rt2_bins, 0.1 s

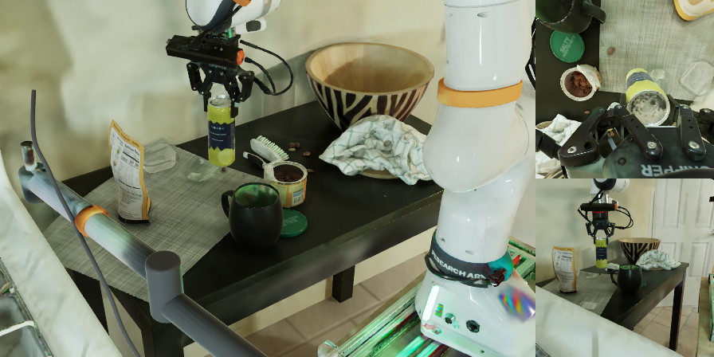R 586 19 187, 1 1 -100, 93 37 1, 58. Camera -423 842 855, 61 -58 -54, -69 -73 0

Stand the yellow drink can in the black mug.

0 128 128 128 128 128 128 205
